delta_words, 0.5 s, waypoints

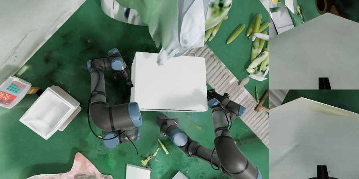R 718 1142 -131, -47 79 39, -6 41 -91, 0. L 107 1143 -79, 44 43 -79, 3 87 49, 1. Camera 1441, 11 99 -10, 99 -11 0

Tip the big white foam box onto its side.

R right 45 up 40 away 36 tipnear 13 ccw 2 tipleft 1 open 1 L right 48 up 39 away 17 tipnear 13 ccw 2 tipleft 1 close 1
